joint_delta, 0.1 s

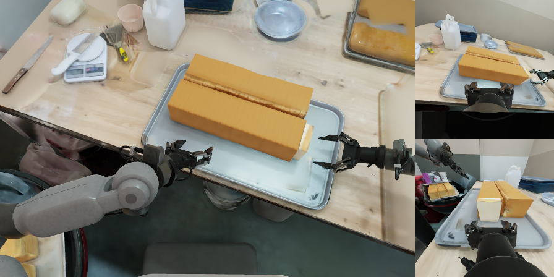R joints 18 17 -88 57 76 30 -71, 499 -390 48, 32 82 -48, 94 -34 4, 89. L joints 3 -44 42 -127 -110 22 -61, 470 -5 152, 66 -42 -63, -35 -91 24, 89. Camera 115 -34 935, 43 0 -90, 1 -100 0

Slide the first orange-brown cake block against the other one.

R549459514513484464460500
